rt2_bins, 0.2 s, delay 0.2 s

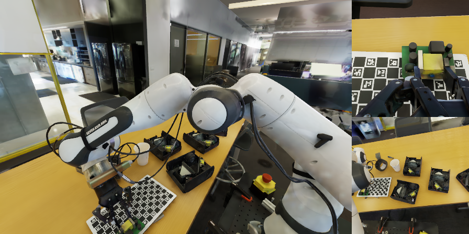R 433 350 60, -76 -1 -65, -4 100 3, 35. Camera 117 462 603, 59 -68 -42, -74 -67 4

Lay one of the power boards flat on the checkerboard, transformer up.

0 128 128 124 128 129 129 255
